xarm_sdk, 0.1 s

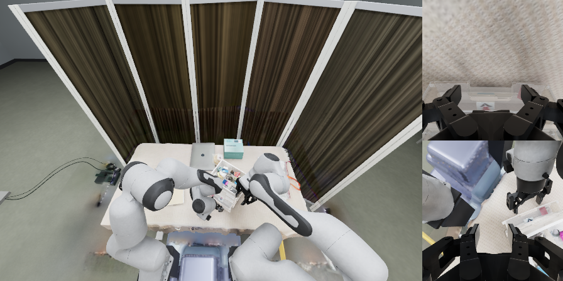R 247 -219 273, -19 31 -93, 85 52 0, 41. L 310 -86 41, 38 -28 -88, 58 81 0, 85. Camera -118 -63 1147, 68 1 -74, 1 -100 0
right.set_servo_cartesian([246.8, -219.5, 273.1, -179.9, -21.7, 121.3])
right.set_gripper_position(408)
left.set_servo_cartesian([310.4, -85.9, 40.7, -179.8, 28.2, 144.3])
left.set_gripper_position(848)

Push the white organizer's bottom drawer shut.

right.set_servo_cartesian([246.8, -219.8, 273.1, -180.0, -21.6, 121.3])
right.set_gripper_position(409)
left.set_servo_cartesian([340.2, -109.7, 36.0, -179.9, 32.1, 142.6])
left.set_gripper_position(850)
